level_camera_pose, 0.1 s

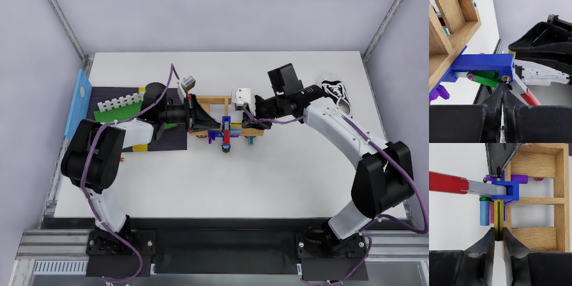R 74 779 495, -76 63 13, 3 -17 98, 11. L -13 791 503, 98 16 14, 17 -98 -14, 0. Camera 955, -2 88 48, 100 2 0
R518695374424563513503483598011 L497698376598516514517402486000

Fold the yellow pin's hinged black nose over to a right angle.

R518695374423563513502483599000 L497696376598514513516403484000
